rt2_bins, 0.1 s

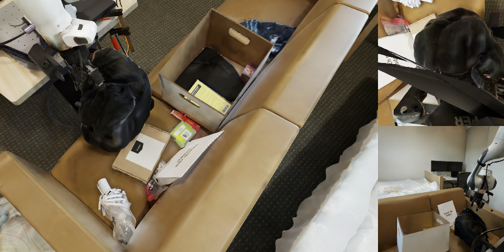R 393 -151 390, 16 2 -99, -98 14 -15, 63. Camera 920 -367 1029, -26 37 -89, 81 58 0

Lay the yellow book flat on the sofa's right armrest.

0 140 145 131 126 128 113 56
